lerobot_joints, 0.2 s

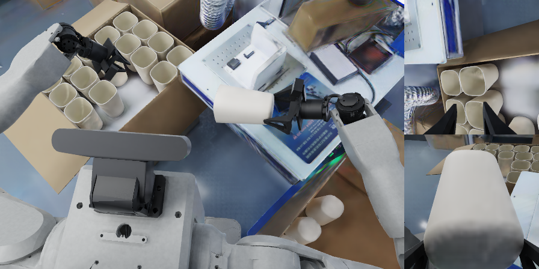R joints 14 -69 -8 116 -52 -22 62, 438 -260 187, 12 91 -39, 97 -20 -15, 88. L joints 49 62 -50 -102 -3 -21 67, 589 231 142, 17 -55 -82, -57 62 -54, 27. Camera 34 -129 950, 37 8 -93, 10 -99 -4
{"right_j1.pos": 14.4, "right_j2.pos": -68.6, "right_j3.pos": -8.2, "right_j4.pos": 116.5, "right_j5.pos": -52.3, "right_j6.pos": -22.5, "right_j7.pos": 61.7, "right_grip.pos": 98, "left_j1.pos": 49.0, "left_j2.pos": 61.8, "left_j3.pos": -50.5, "left_j4.pos": -102.0, "left_j5.pos": -3.1, "left_j6.pos": -21.2, "left_j7.pos": 67.1, "left_grip.pos": 30}

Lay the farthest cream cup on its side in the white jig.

{"right_j1.pos": 7.6, "right_j2.pos": -67.1, "right_j3.pos": -2.0, "right_j4.pos": 115.4, "right_j5.pos": -53.5, "right_j6.pos": -24.5, "right_j7.pos": 61.6, "right_grip.pos": 52, "left_j1.pos": 48.0, "left_j2.pos": 62.5, "left_j3.pos": -49.6, "left_j4.pos": -104.5, "left_j5.pos": -1.6, "left_j6.pos": -22.0, "left_j7.pos": 64.5, "left_grip.pos": 31}
